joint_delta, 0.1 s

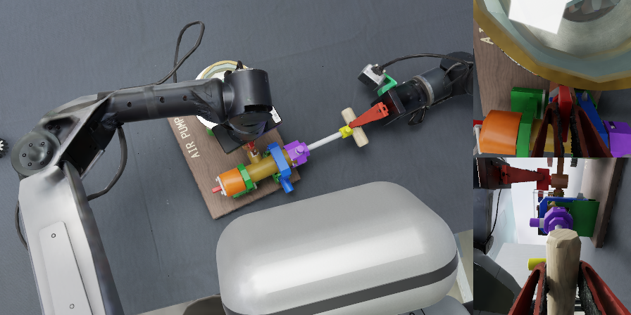R joints -1 132 -104 83 -71 -44, 329 -202 81, -19 98 1, 5 2 -100, 20. L joints -29 171 -72 14 91 -114, 354 4 121, 0 -1 -100, 25 -97 1, 7. Camera 166 75 1037, 17 -5 -98, -26 -96 0

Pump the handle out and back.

R503486495501494494480 L500500500500500500493
